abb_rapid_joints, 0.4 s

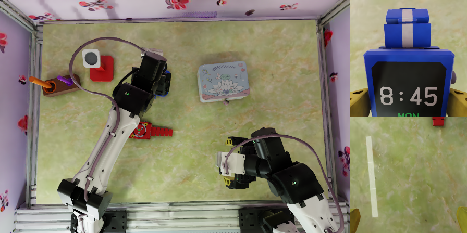R joints 20 78 64 -62 -27 -60, 229 -140 161, 3 49 -87, 100 -10 -1, 93. L joints -25 129 119 -51 -8 -13, 512 88 139, 50 -7 -86, -18 -98 -2, 66. Camera 307 20 862, 9 0 -100, -2 -100 0
T_ROB_R: MoveAbsJ [20.3,78.1,63.7,-62.1,-26.7,-59.9], vmax, fine, tool0;
T_ROB_R: g_MoveTo 92.7;
T_ROB_L: MoveAbsJ [-25.0,128.6,119.3,-51.2,-8.3,-12.6], vmax, fine, tool0;
T_ROB_L: g_MoveTo 66.0;

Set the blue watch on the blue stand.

T_ROB_L: MoveAbsJ [-24.9,129.1,120.0,-50.9,-7.5,-12.4], vmax, fine, tool0;
T_ROB_L: g_MoveTo 51.6;
